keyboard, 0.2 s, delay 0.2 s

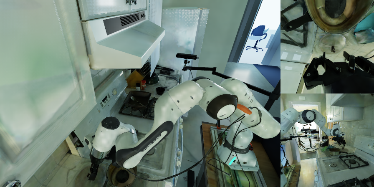R -242 710 390, -38 92 -4, 9 -1 -100, 78. Camera 803, 0 54 84, 100 0 0

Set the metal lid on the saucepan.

> a3 f5 x1
